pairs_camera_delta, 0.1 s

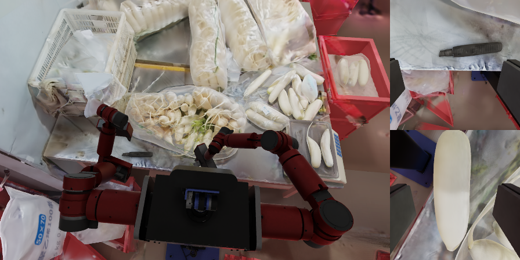R 30 196 1280, -22 43 88, -42 -85 31, 65. L -387 38 1225, -1 43 90, 99 11 -4, 78. Camera 1317, 1 -46 -89

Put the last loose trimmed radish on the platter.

R: position x=+1 y=+15 z=+40 rotation rx=+0.1 ry=+0.2 rz=+0.4 grip=-1
